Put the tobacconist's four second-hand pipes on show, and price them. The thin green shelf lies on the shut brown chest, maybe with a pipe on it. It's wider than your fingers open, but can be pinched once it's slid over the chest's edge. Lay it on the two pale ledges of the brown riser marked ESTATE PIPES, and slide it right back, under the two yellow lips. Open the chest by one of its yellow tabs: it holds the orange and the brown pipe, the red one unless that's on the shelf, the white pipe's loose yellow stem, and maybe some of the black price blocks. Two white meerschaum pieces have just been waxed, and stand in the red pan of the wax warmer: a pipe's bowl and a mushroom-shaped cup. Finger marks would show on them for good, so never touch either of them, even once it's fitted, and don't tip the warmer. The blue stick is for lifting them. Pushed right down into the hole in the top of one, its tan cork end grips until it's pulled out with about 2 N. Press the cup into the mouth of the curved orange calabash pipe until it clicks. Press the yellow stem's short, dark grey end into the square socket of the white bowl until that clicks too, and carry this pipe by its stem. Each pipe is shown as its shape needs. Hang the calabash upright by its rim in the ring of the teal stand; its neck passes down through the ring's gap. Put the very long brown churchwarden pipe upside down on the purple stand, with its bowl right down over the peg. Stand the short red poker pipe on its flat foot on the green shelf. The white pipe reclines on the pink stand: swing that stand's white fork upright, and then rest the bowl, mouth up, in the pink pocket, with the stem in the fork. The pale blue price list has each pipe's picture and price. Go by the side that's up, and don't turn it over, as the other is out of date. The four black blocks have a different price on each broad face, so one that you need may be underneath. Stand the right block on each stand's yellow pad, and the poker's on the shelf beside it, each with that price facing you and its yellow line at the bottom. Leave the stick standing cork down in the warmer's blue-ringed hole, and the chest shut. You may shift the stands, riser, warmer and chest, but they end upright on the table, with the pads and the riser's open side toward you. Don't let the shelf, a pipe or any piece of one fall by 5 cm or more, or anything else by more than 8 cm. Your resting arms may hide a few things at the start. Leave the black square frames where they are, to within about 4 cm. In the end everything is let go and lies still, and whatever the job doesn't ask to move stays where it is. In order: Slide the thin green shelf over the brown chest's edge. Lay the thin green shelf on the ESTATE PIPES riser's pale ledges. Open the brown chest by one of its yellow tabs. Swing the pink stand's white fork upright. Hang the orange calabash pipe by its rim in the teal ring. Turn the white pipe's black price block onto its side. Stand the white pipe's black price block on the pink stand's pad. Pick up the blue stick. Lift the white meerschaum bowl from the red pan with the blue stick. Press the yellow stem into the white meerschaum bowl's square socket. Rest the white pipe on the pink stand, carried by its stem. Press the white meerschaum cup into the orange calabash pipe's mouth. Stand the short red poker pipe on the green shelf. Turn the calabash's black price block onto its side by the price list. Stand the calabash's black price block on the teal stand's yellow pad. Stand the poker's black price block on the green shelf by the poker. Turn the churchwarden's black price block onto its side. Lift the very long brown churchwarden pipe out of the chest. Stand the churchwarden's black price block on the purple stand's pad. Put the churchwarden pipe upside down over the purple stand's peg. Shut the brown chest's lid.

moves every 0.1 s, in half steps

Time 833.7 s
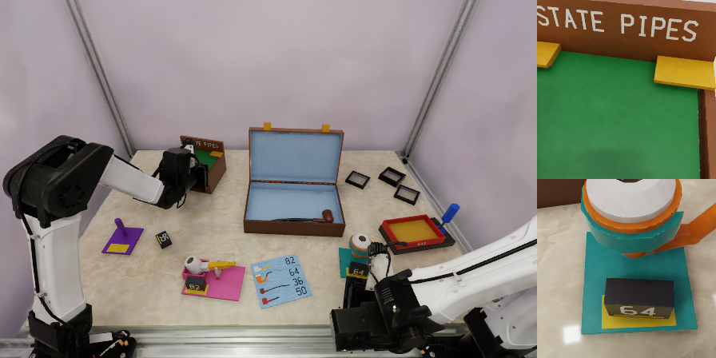C540 R555640329509561579599503486059 L442634423505538593600500495056

R516500495500500491500
R516502499500500491500
R513502500500500491500
R512504499500500491500
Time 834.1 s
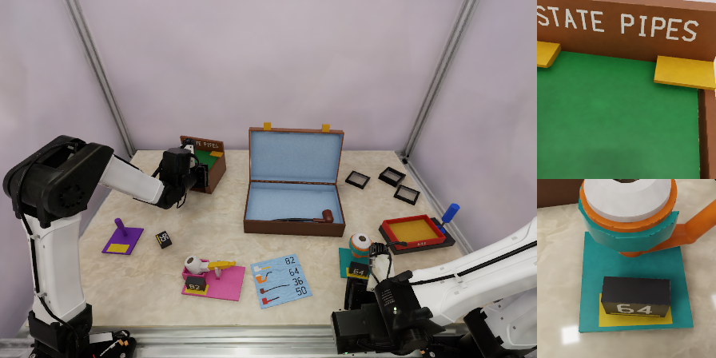C540 R556640329509561579599503486059 L442634423505538593600500495056

R512504499501500494500
R510504498501500494500
R507504499
R507504499
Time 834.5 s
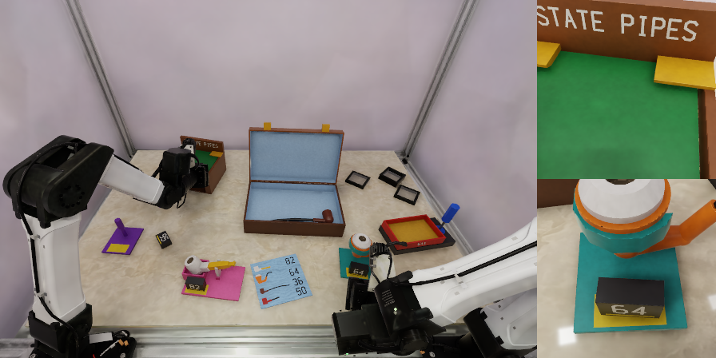C540 R557640329510561579599501486059 L442634423505538593600500495056

R504504500
R504504500
R504504500
R503504499
R503504499
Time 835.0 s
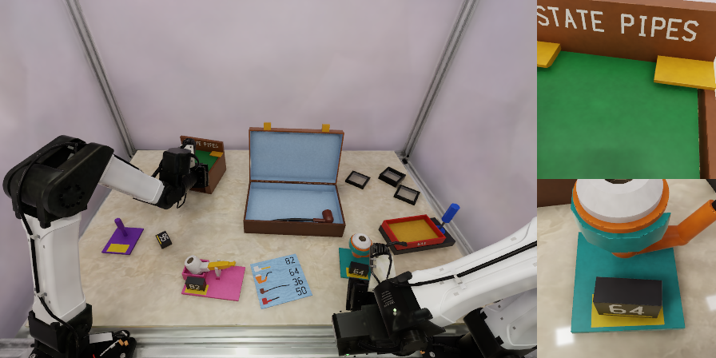C540 R557640329511561579599500486059 L442634423505538593600500495056

R502502501
R504502502
hold
hold
hold
